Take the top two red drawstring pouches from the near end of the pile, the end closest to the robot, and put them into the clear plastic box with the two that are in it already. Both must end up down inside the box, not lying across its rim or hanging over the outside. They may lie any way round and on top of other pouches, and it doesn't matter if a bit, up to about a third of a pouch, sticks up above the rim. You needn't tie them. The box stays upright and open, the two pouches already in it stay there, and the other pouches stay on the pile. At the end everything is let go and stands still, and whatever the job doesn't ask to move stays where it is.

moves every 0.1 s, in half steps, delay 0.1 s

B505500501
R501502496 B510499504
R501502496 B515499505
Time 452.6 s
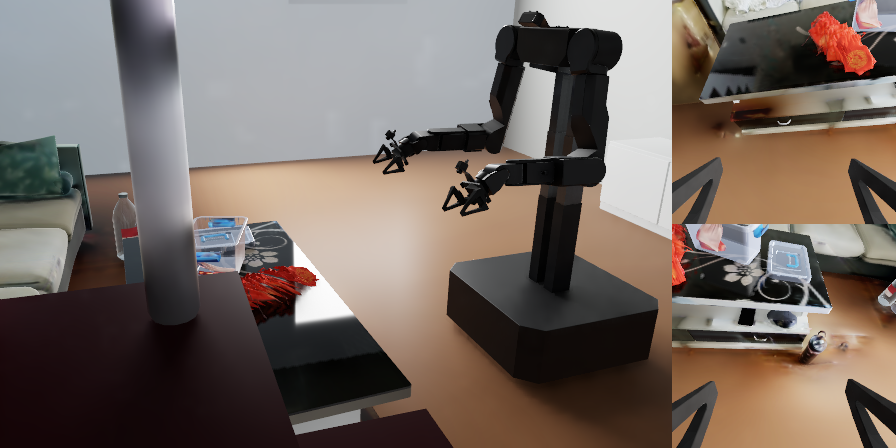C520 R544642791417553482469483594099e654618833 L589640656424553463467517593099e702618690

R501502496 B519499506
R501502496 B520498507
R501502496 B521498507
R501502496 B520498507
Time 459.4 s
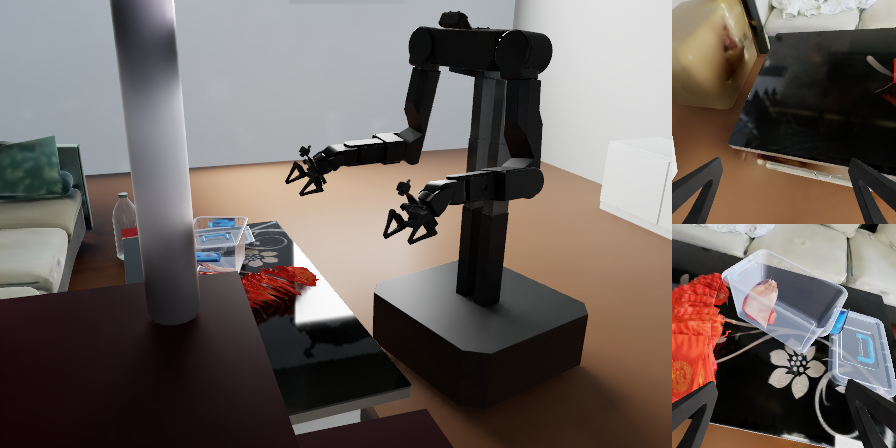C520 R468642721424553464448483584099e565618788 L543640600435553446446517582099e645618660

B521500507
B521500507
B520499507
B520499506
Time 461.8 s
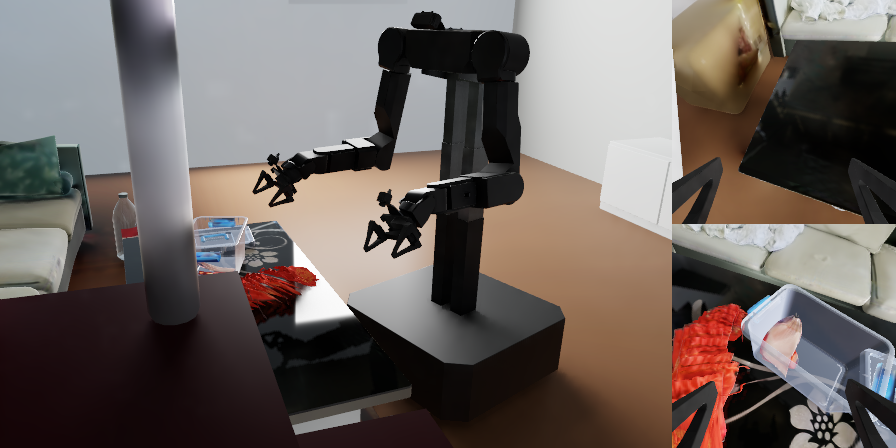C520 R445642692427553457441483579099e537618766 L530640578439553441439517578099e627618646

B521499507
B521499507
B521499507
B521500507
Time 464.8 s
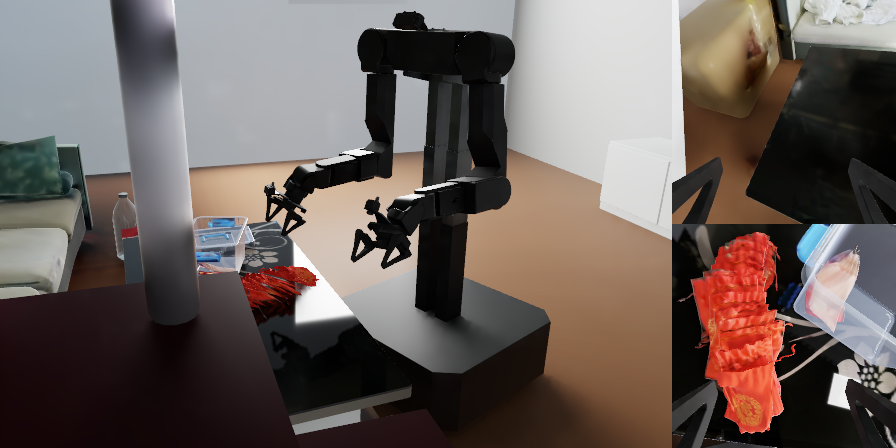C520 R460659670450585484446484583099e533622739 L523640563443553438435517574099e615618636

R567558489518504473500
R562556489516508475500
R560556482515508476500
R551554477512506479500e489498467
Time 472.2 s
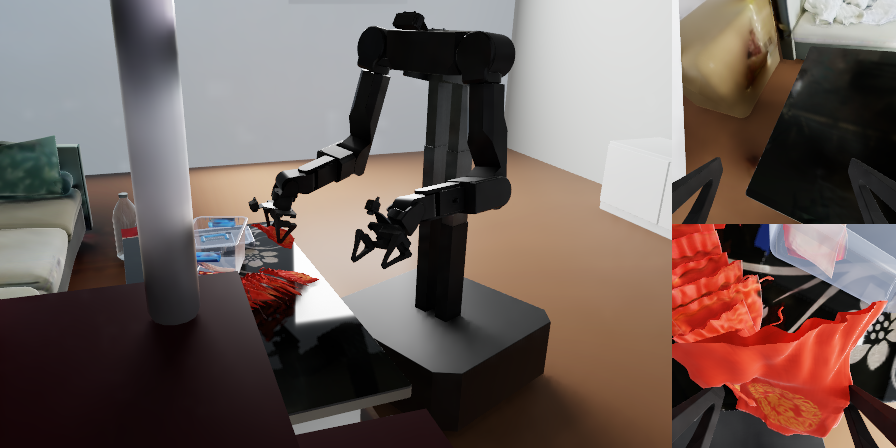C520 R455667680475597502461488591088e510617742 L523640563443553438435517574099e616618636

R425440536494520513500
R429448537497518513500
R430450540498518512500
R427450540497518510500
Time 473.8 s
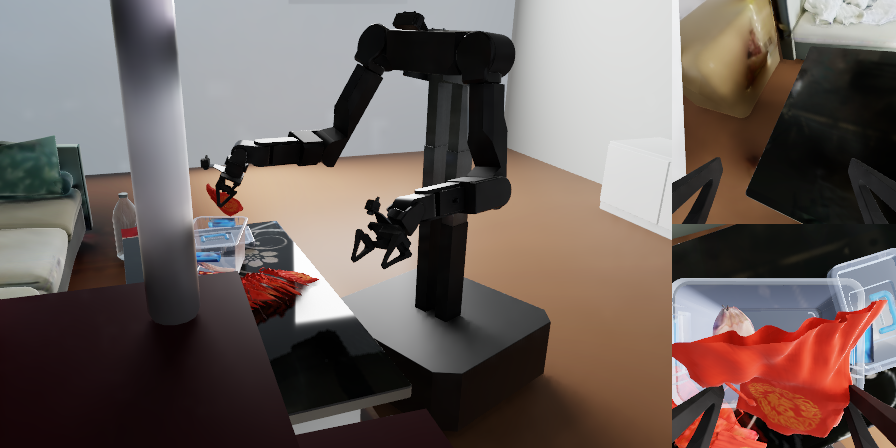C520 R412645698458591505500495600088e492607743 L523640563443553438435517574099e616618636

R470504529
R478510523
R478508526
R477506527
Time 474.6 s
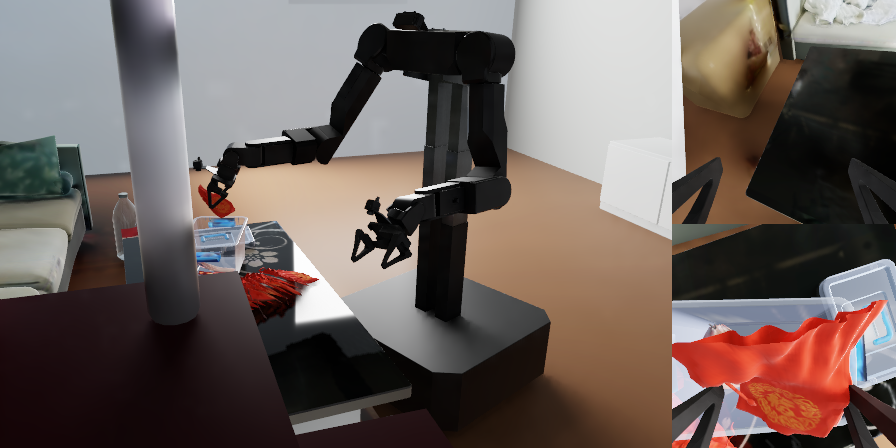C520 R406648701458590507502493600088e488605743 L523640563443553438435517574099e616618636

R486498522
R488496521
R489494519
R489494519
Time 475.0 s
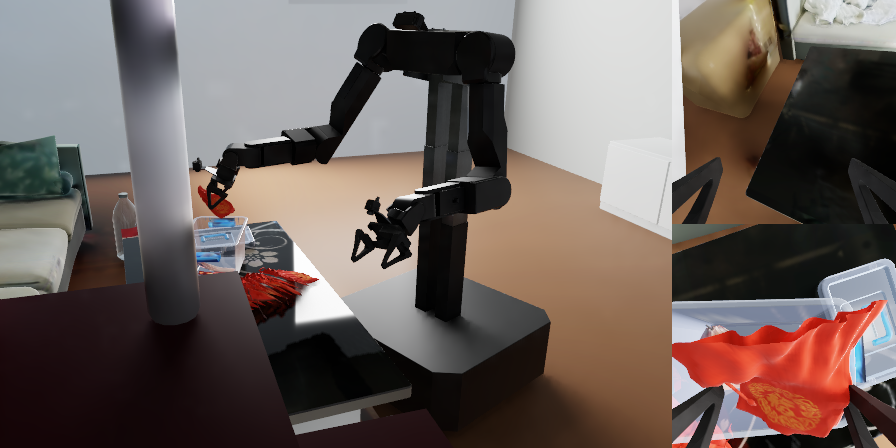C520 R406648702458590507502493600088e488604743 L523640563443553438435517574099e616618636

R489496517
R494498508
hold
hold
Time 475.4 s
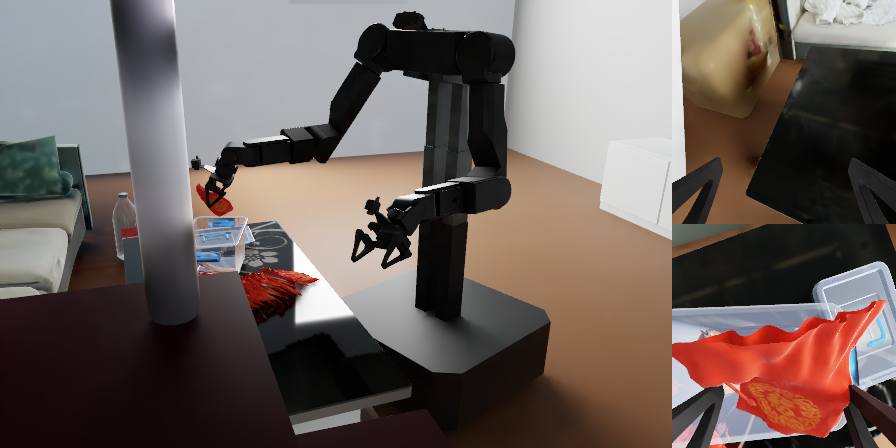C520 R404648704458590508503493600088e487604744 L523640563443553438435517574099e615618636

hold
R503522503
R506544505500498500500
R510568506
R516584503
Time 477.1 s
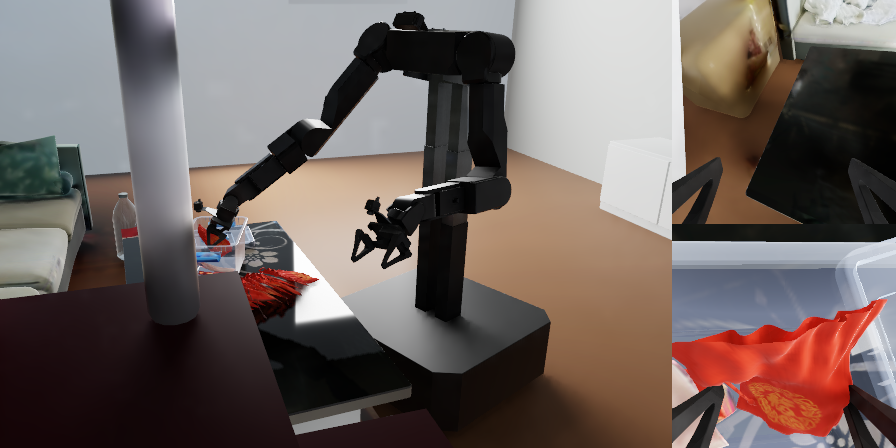C520 R401684707455589507502493600088e479596731 L523640563443553438435517574099e616618636

R528534492501500493500
R521534491
R519530487500500494500
R510528485
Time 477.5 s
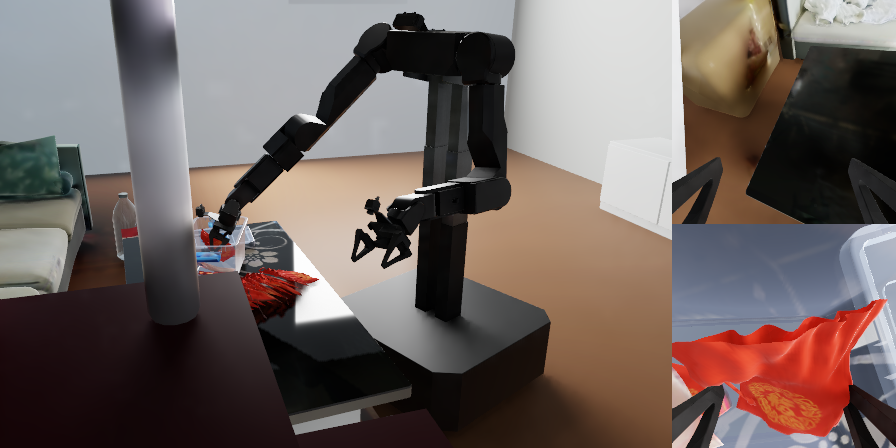C520 R404688707457590508502492600088e475593727 L523640563443553438435517574099e615619636

R510530488 L501506498
R510532488 L500504497
R510526488
R510522488498498499514 L501500496
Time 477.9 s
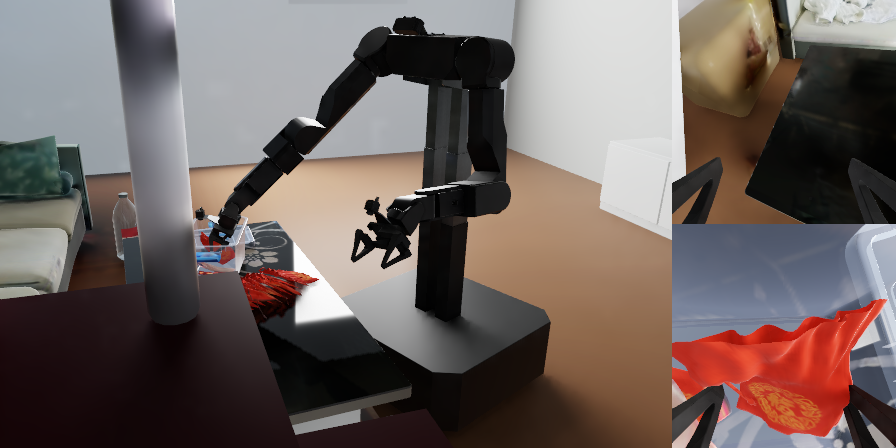C520 R403691707457590508503493600088e475595727 L523641563443554438435517574099e616622636

R510520488498498499512 L501500496
R511516491500498497509e510520498 L501496496
R508510488e510518498 L501494496
R512510479491508495500 L501496496
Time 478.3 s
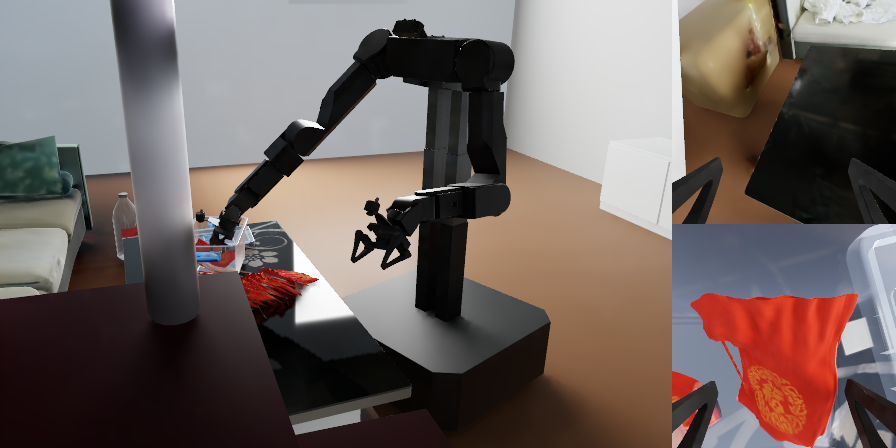C520 R403693707457590508500491600098e475597727 L523641564443553438435517574099e616623636

R506506487 L501496496
R506506487 L501496496
R506506487 L500498497
R508506488
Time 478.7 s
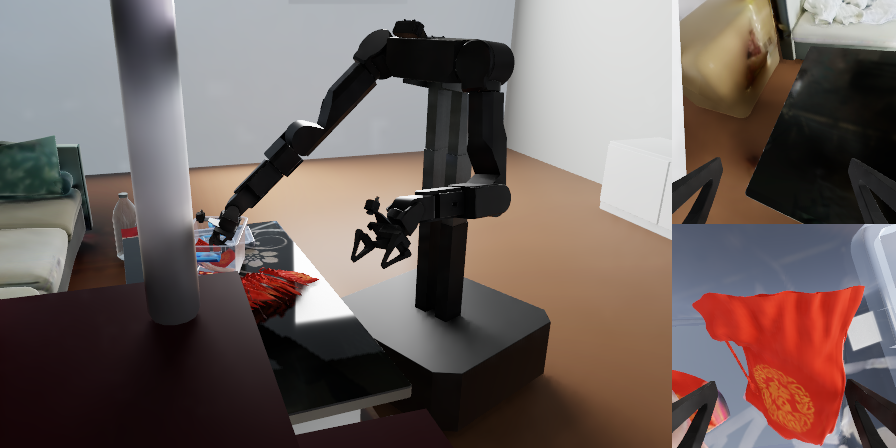C520 R404693706457590507502493600098e476598727 L523640563443553438435517574099e616623635

R506506490
R501502496
hold
R497502503
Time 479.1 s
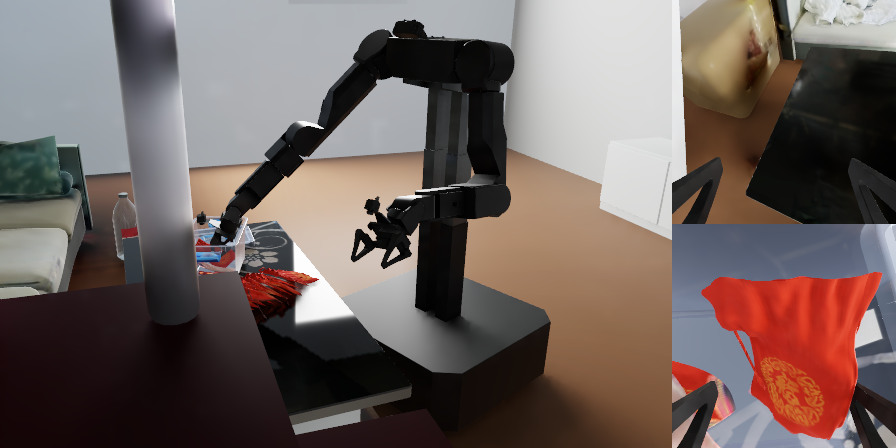C520 R405693705459591506502494600098e476598726 L523640563443553438435517574099e616623635

R502506504e497498500
R510512506e494496500
R497504516515486504500
R495502509504496501500
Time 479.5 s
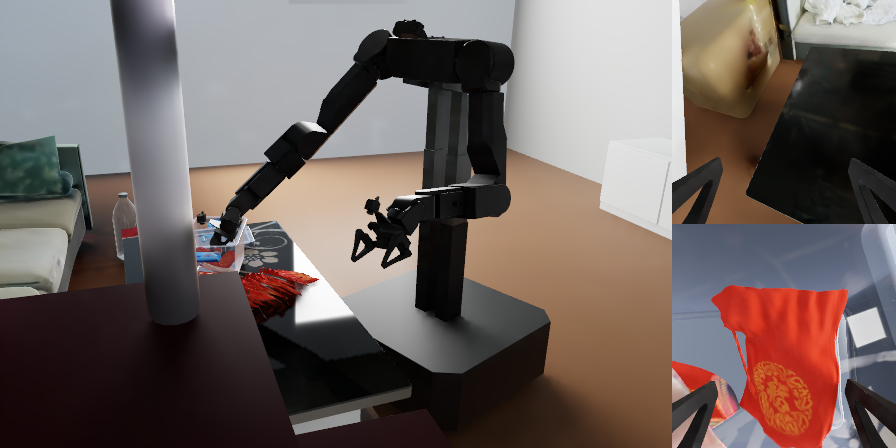C520 R405694704459591506502494600098e476598726 L523640563443553438435517574099e616623635

R493498505
R496498507e499502502
R492496504e502504504
R496498499494506500500
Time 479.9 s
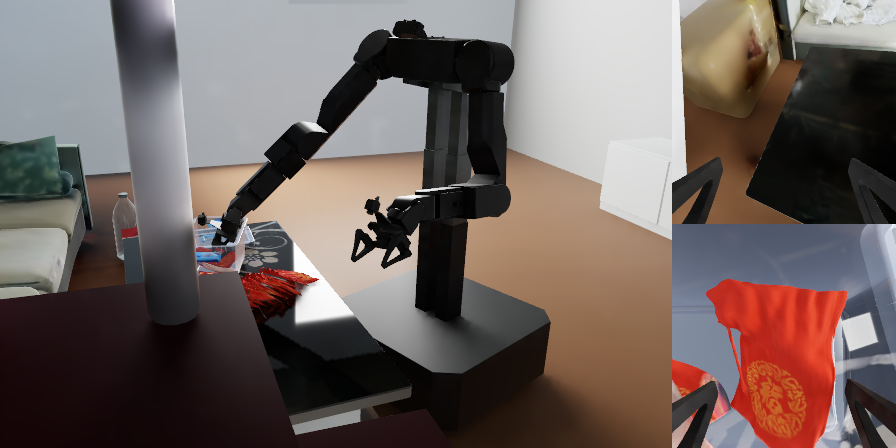C520 R405694705458590507500492600098e476598726 L523640563443553438435517574099e616623635

R497498495
R490496497e497498497
R503506505
R501506511507496501500
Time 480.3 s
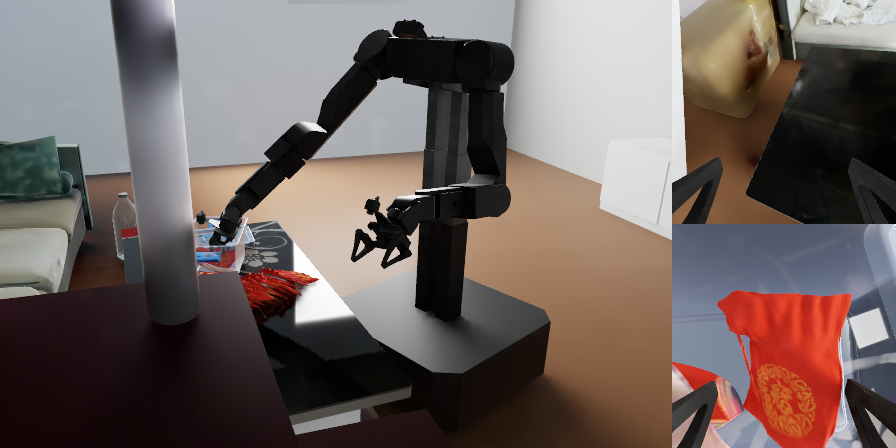C520 R405693704458590505502495600098e476599727 L523640563443553438435517574099e616623635

R502506507
R506508505
hold
hold
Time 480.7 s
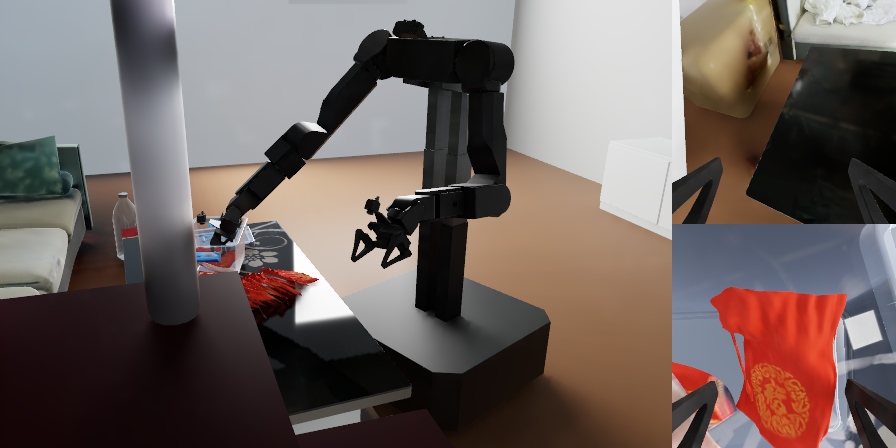C520 R405694704458591507502493600098e476599727 L523640563443553438435517574099e616623635

hold
hold
R502504501
R503506503
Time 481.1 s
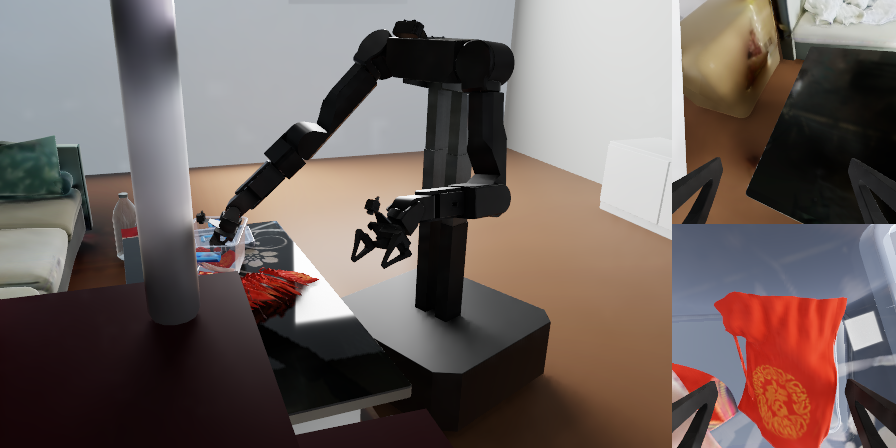C520 R404693704457590507502493600098e476599727 L523640563443553438435517574099e616623635

R502506501e497498497
R500504500e494496495
hold
hold
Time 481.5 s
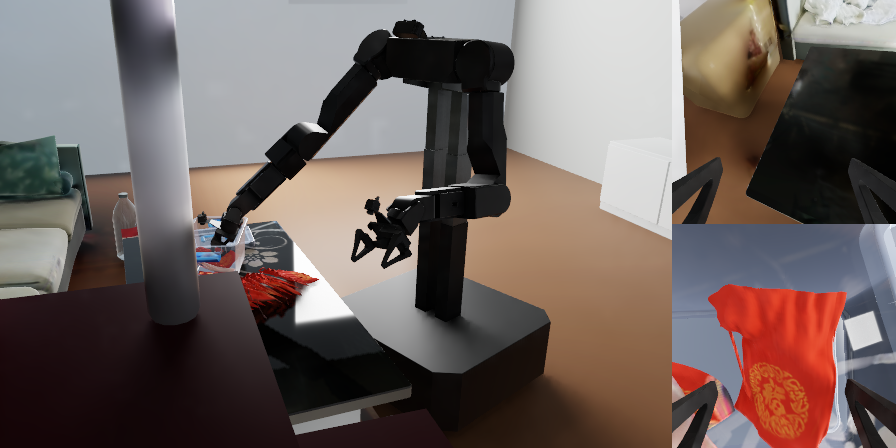C520 R405694705458590507502493600098e476599727 L523640563443553438435517574099e616623635

R495498496
R494498498
R495498496
hold
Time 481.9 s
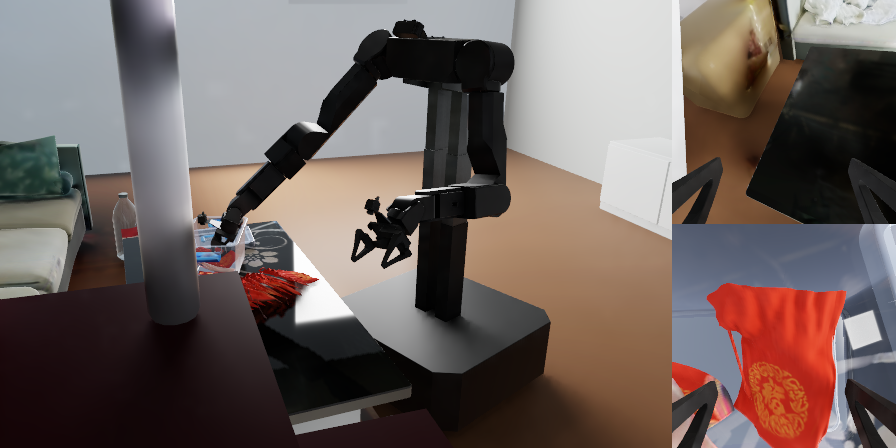C520 R405694705458590507502493600098e476599727 L523640563443553438435517574099e616623635

hold
R500504503
R500480503
R499456502
R494418498498496509500
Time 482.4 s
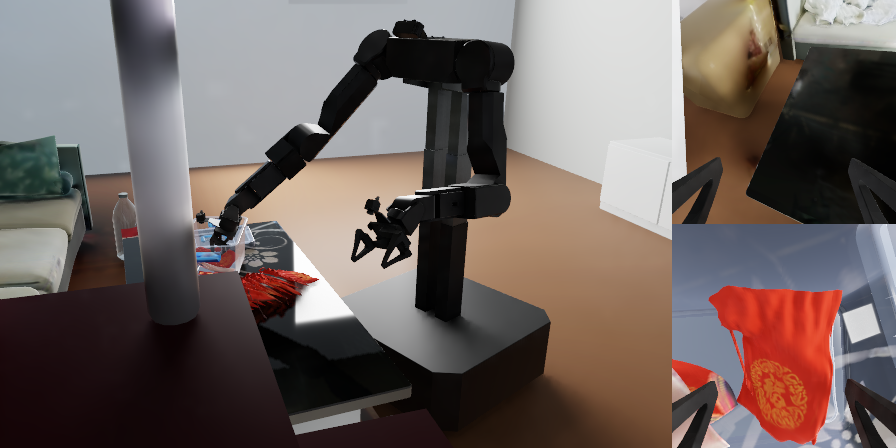C520 R406692705461592508503492600098e478601729 L523640563443553438435517574099e616623635

R490386497498496509500
R483372486495496512500
R488378480494496513500
R522416474496492507500
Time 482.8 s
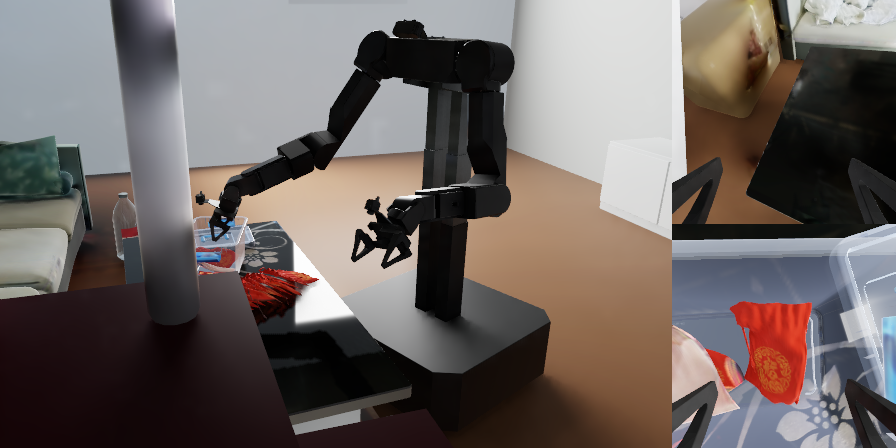C520 R406673705461592508503492600098e487609740 L523640563443553438435517574099e616623635

R550448475500488503500
R566474475503484500500
R566482472501482498500
R564486471503480497500
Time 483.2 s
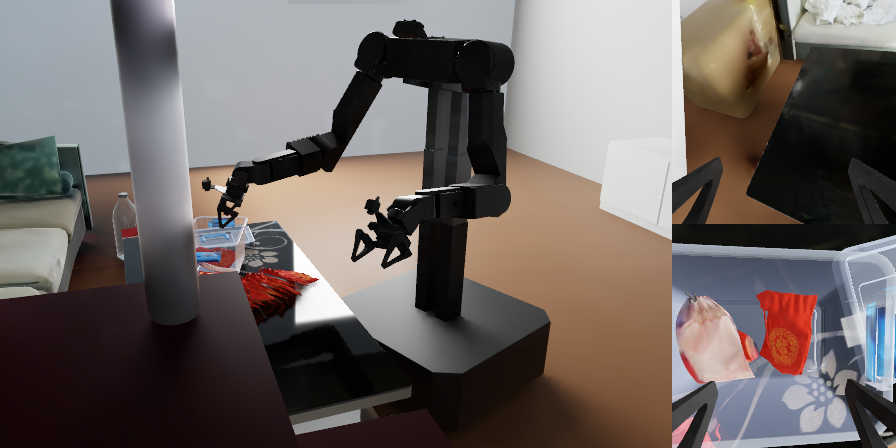C520 R415663700460592506496492600098e491612746 L523640563443553438435517574099e616623635

R567492470503478497500
R570500473504476495500
R573504476504474495500
R572508474504474495500
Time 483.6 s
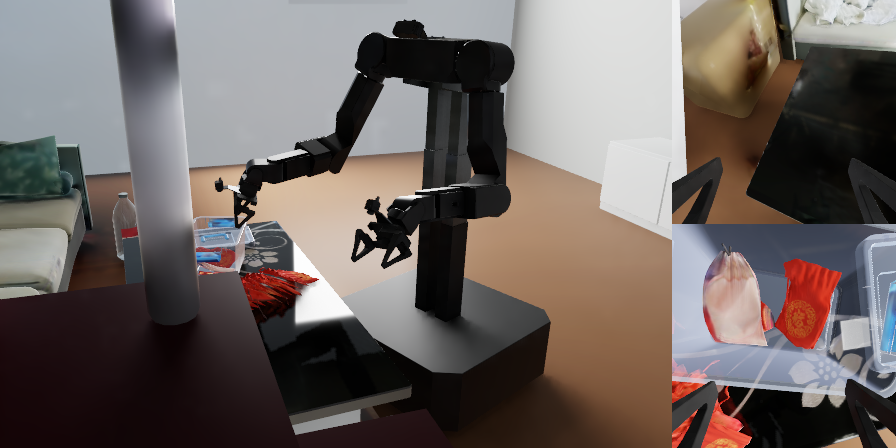C520 R427661694463593502481490598098e495614749 L523640563443553438435517574099e616623635

R570510476505474494500
R569512475505474494500
R569514475505474494500
R573520476505474494500
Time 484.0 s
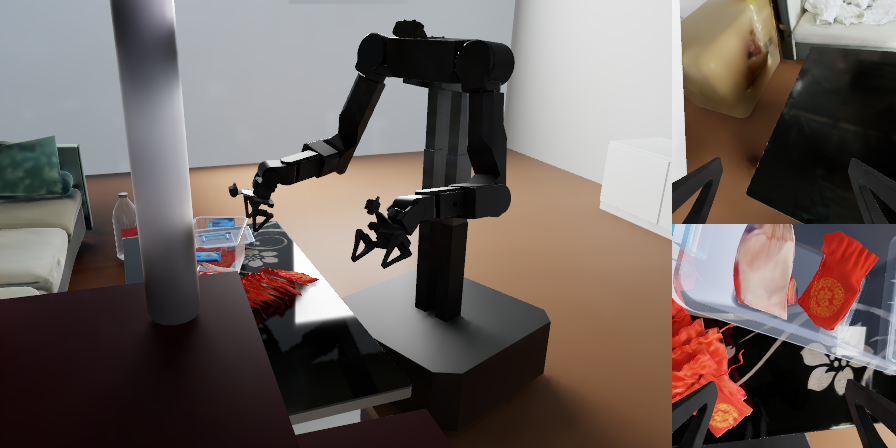C520 R439662688467594499463488592098e498616752 L523640563443553438435517574099e616623635

R575522474505474494500
R577526471505474491500
R576526470505474491500
R578530467502476491500
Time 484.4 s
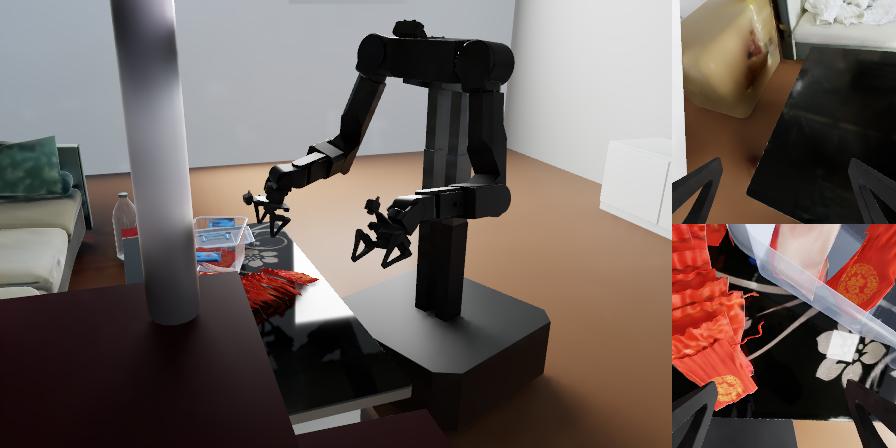C520 R451665684471596498447485584098e501617753 L523640563443553438435517574099e616623635

R581534464502478491500
R584540463503478490500e516512487
R578540464502480491500e513512485
R571548469502484491500
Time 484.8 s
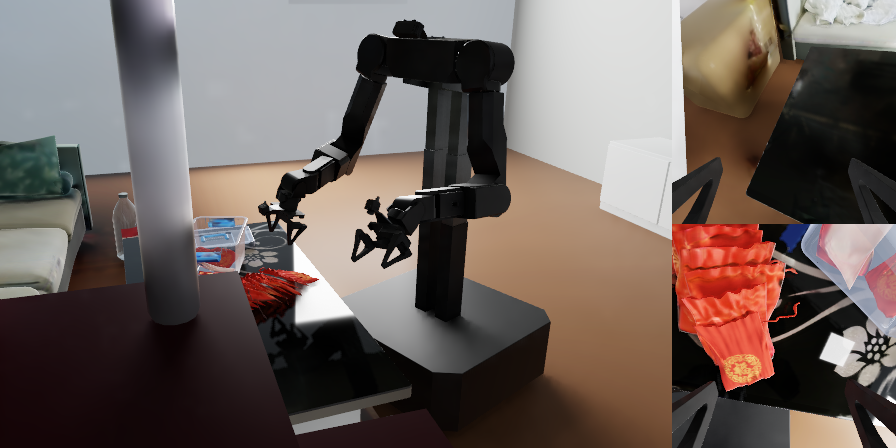C520 R463670678475597497435485574098e503618751 L523640563443553438435517574099e616623635

R563552472501488493500
R553546484504494493500
R541550495504498493500
R525550495
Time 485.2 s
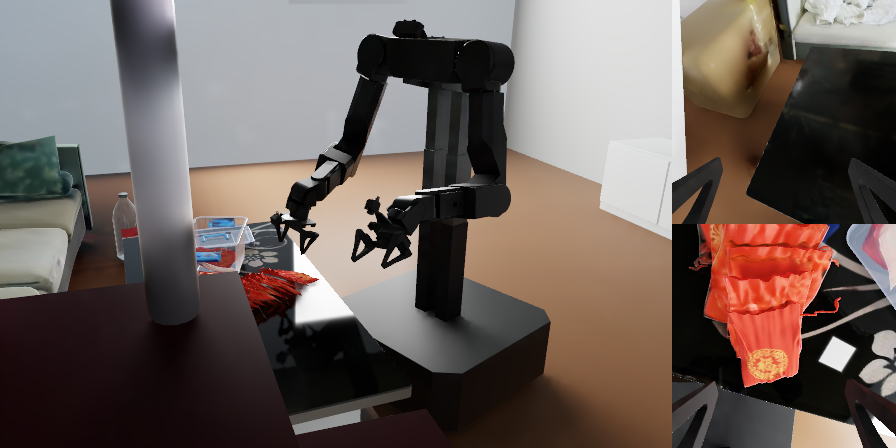C520 R470676673477597495429487569098e505619748 L523640563443553438435517574099e616623635

R527554496502500494500
R528544495
R524538497
R518534497
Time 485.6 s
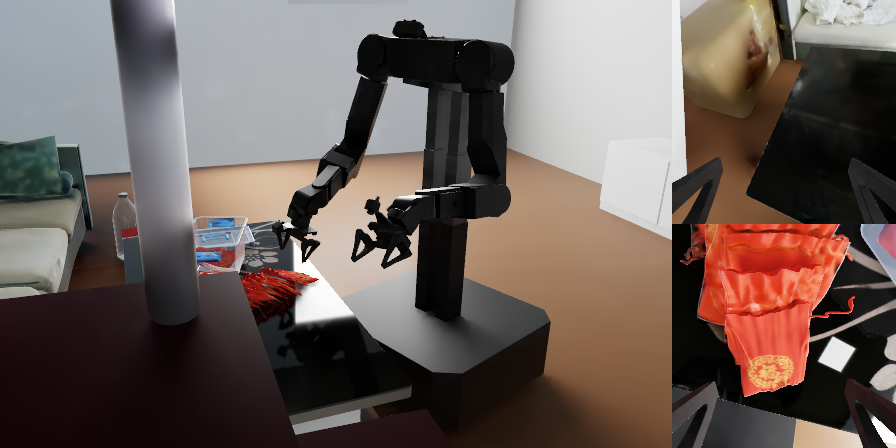C520 R471682672477597496429486569098e506620746 L523640563443553438435517574099e616623635

R515530497
R514526496
R514526493
R514526493
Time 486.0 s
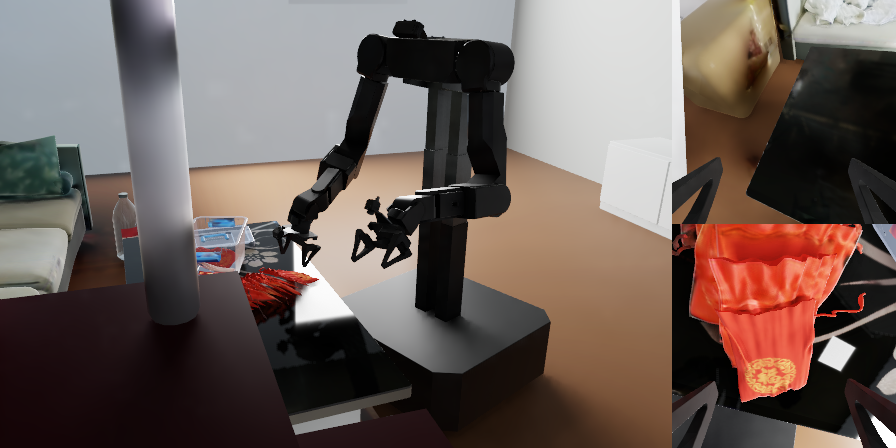C520 R471686673477597496429486569098e506620746 L523640563443553438435517574099e616623635

R512522492
R509514492
R509506489
R508504488
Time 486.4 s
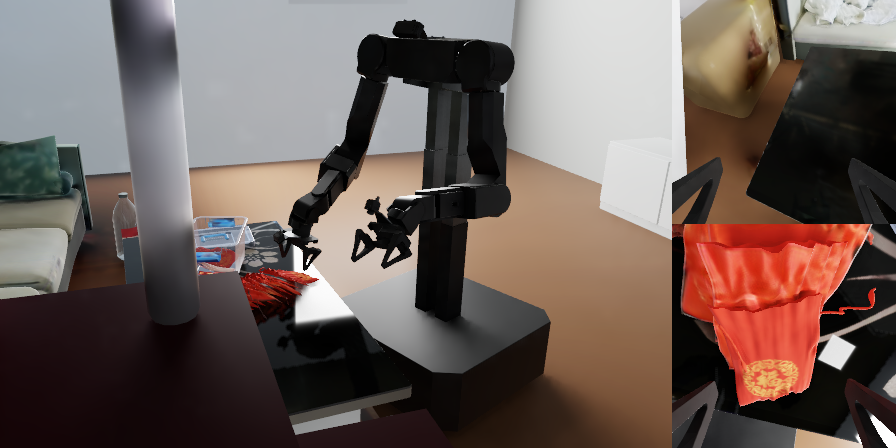C520 R472689673478598497429486569098e507621745 L523640563443553438435517574099e616623635

R508504488
R509504487
R506502490
R502502494
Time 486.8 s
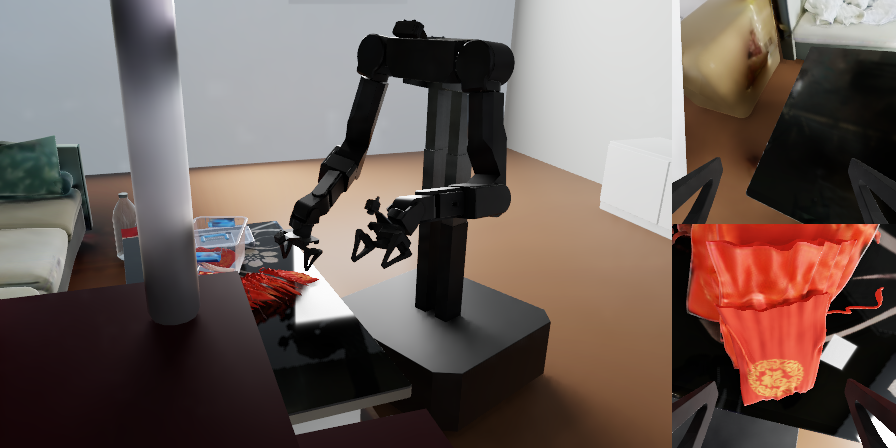C520 R473689672479598497428487569098e507621745 L523640563443553438435517574099e616623635

hold
hold
R496516499
R493530499
R495528503501500498500
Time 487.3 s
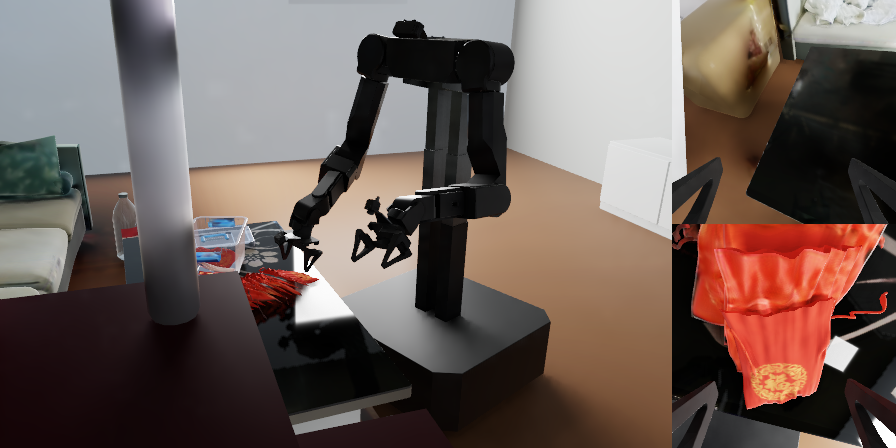C520 R473691671479598495428488569098e507621744 L523640563443553438435517574099e616623635

R496526505
R495522503
R495522503
R497520500
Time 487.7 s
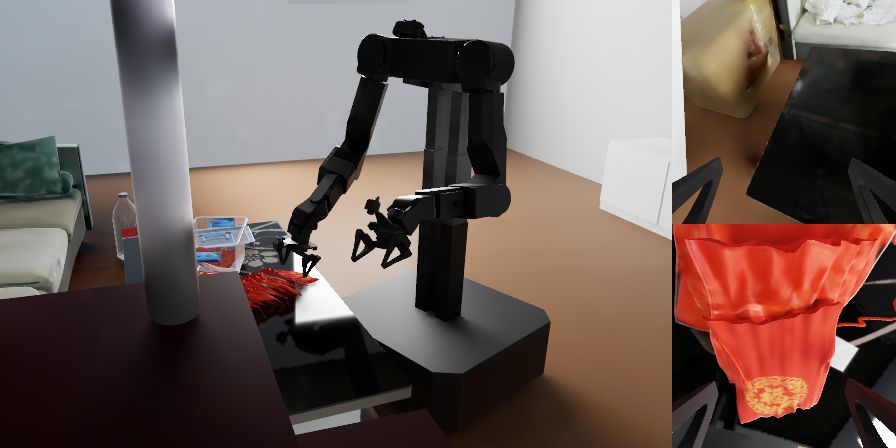C520 R471695672479598496428488568098e507621742 L523640563443553438435517574099e616623635

R497520500
R499516502
R499516502
R498516499
